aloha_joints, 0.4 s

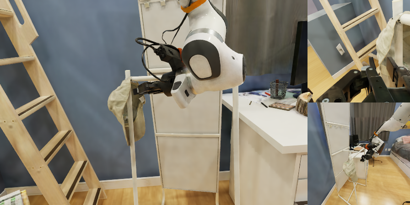R joints -4 26 1 -116 62 87 51, 474 215 223, -35 90 -27, 92 27 -27, 24. Camera 112 -359 382, 57 77 -28, 79 -61 -7
[-0.076, 0.461, 0.016, -2.024, 1.090, 1.521, 0.885, 0.27]

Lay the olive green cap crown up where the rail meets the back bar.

[-0.078, 0.466, 0.032, -2.090, 1.229, 1.565, 0.942, 0.27]
